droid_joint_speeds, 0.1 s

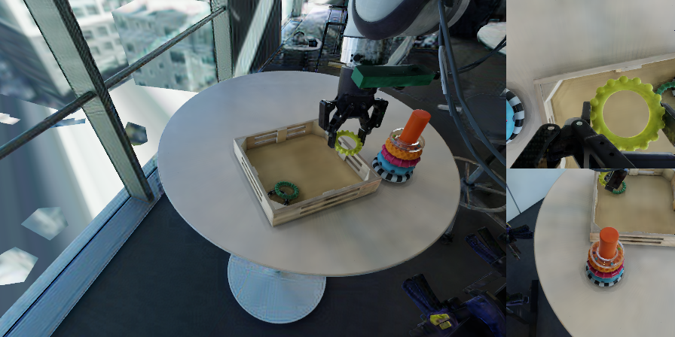R joints 0 28 9 -106 8 121 23, 567 116 160, -26 15 -95, 33 94 6, 65. Camera 271 523 549, 60 -34 -72, -48 -88 1

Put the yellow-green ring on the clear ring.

[-0.16, -0.04, -0.16, 0.24, -0.08, -0.61, -0.19, 0.71]
